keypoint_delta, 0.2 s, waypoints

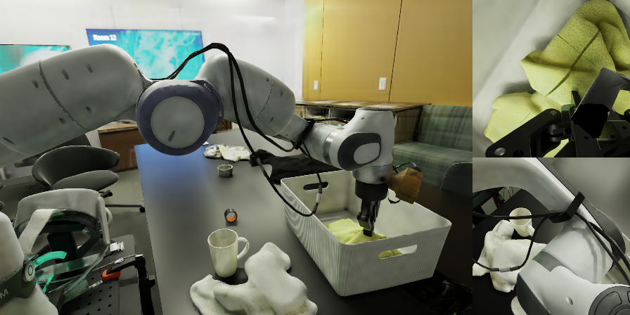R 350 418 562, 9 100 3, -68 9 -73, 10. Camera 508, -2 30 95, 100 6 0

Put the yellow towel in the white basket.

R499501500494501491506499504
